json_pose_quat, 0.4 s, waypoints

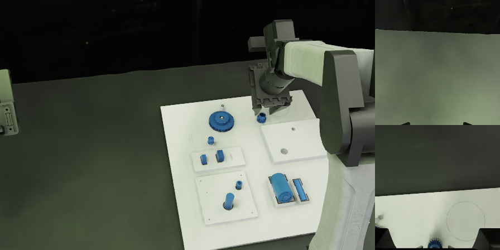R 429 -296 38, 45 -5 -89, -10 -99 0, 34. L 332 253 215, 70 1 -72, 1 -100 0, 73. Camera -107 12 714, 61 -14 -78, -20 -98 2
{"right": {"position": [0.429, -0.296, 0.038], "rotation": [0.012, 0.971, -0.051, 0.232], "gripper": 0.034}, "left": {"position": [0.332, 0.253, 0.215], "rotation": [0.004, -0.926, -0.006, -0.377], "gripper": 0.073}}

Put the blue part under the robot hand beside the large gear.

{"right": {"position": [0.427, -0.296, 0.035], "rotation": [0.013, 0.973, -0.050, 0.226]}}
